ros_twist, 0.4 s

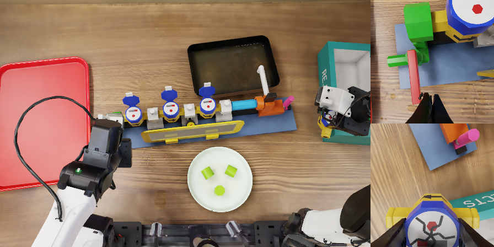R 279 -341 166, 15 20 -97, 95 -31 8, 44. L 231 212 101, 51 0 -86, 1 -100 0, 3. Camera 24 35 906, 31 0 -95, -1 -100 0

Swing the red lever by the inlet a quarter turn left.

right_twist: {linear: {x: 0.057, y: -0.105, z: -0.010}, angular: {x: -0.01, y: -0.02, z: -0.04}}
right_gripper: {position: 0.033}
left_twist: {linear: {x: 0.000, y: 0.000, z: 0.000}, angular: {x: 0.00, y: 0.00, z: 0.00}}
left_gripper: {position: 0.003}
